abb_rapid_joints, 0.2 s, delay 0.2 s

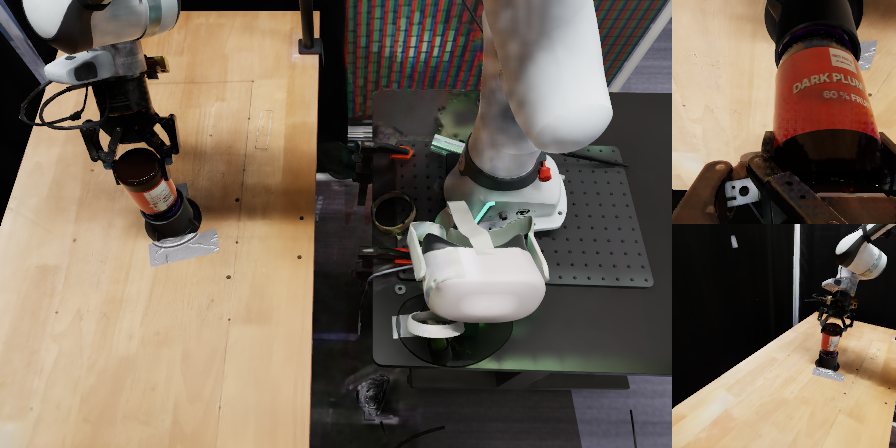R joints 14 22 -18 -112 46 115 -133, 577 89 158, -9 56 -83, -98 -18 -1, 72. Camera 232 507 860, 4 -45 -89, -100 -7 0
MoveAbsJ [13.7,22.3,-18.4,-111.7,46.2,115.1,-132.7], vmax, fine, tool0;
g_MoveTo 71.6;

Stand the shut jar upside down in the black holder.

MoveAbsJ [12.9,27.5,-17.2,-111.3,49.0,118.0,-136.2], vmax, fine, tool0;
g_MoveTo 32.2;
